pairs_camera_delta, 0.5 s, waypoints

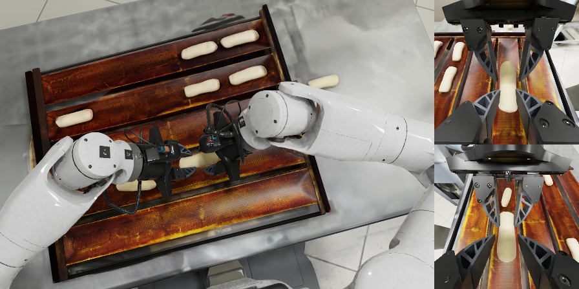R -22 31 802, -55 33 76, -24 -94 24, 42. L -60 40 806, 64 4 77, 24 94 -24, 32. Camera 940, 0 -24 -97

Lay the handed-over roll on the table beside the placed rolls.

R: position x=+0 y=-1 z=+0 rotation rx=+0.1 ry=+0.2 rz=+0.1 grip=-10 | L: position x=+0 y=+0 z=+0 rotation rx=+0.0 ry=+0.1 rz=+0.0 grip=-2
